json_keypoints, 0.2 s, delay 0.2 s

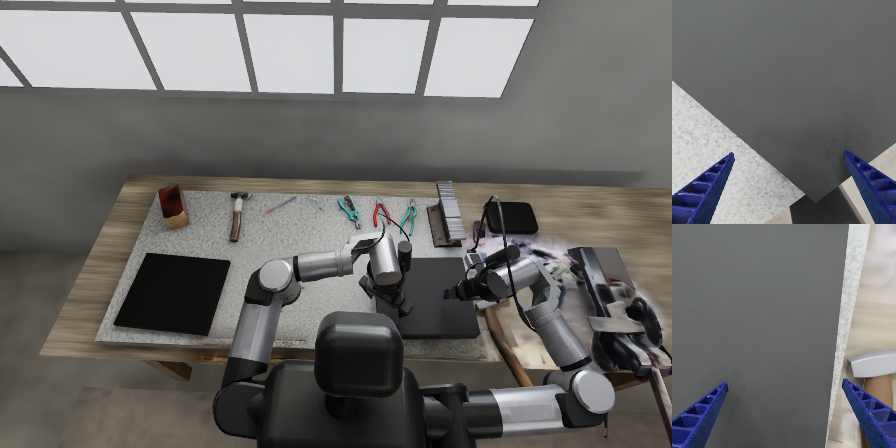R 358 -360 77, 28 18 -94, 15 -98 -14, 103. L 320 -126 74, -1 -16 -99, -59 -80 14, 103. Camera -105 4 1115, 57 3 -82, 4 -100 0
{"right": {"points": [324.2, -381.2, 189.8, 349.0, -299.4, 85.4, 367.1, -420.2, 68.0]}, "left": {"points": [321.7, -107.2, 192.5, 284.1, -175.5, 82.4, 356.9, -77.3, 65.6]}}

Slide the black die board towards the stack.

{"right": {"points": [321.9, -360.2, 232.6, 346.4, -278.6, 127.9, 367.3, -399.2, 111.7]}, "left": {"points": [318.0, -18.6, 202.2, 292.8, -91.5, 91.4, 358.0, 12.3, 77.1]}}
